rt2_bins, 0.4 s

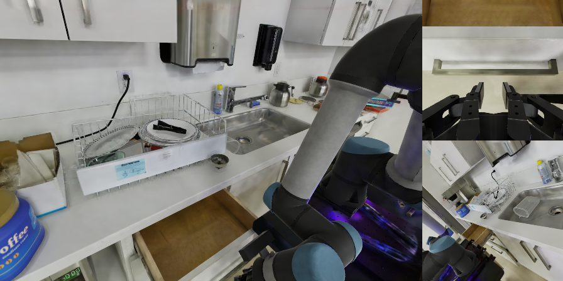R 28 475 -66, 47 0 -88, 0 -100 0, 27. Camera -134 773 538, 67 -56 -49, -61 -79 8

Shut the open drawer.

0 130 128 115 128 128 128 173
